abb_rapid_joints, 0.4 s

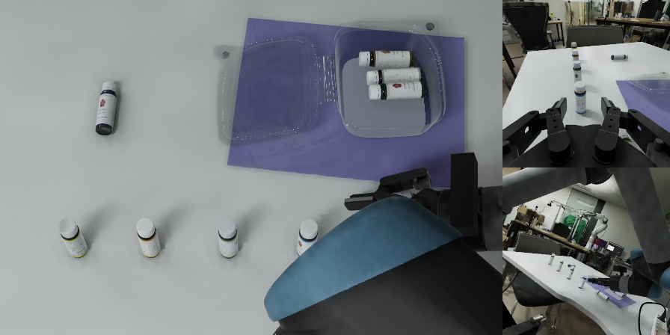R joints -227 -44 86 -76 -45 -155, 571 -159 80, 11 91 -40, 99 -12 1, 52. Camera 150 -34 1007, 48 0 -88, 1 -100 0
MoveAbsJ [-226.9,-44.4,86.3,-76.0,-45.2,-155.1], vmax, fine, tool0;
g_MoveTo 52.1;

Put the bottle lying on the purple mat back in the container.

MoveAbsJ [-218.4,-54.8,90.1,-109.5,-68.0,-130.3], vmax, fine, tool0;
g_MoveTo 52.3;
